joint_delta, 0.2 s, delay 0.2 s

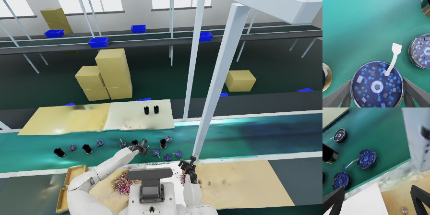R joints 25 2 -6 130 -43 -47 -29, 443 -244 103, 78 1 -62, -32 -86 -41, 89. L joints 46 47 -71 -97 77 45 -20, 611 126 48, 42 -29 -86, -55 -84 1, 65. Camera -47 -53 1291, 70 -1 -71, -4 -100 -4

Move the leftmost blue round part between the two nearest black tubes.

L565441452586510489517493
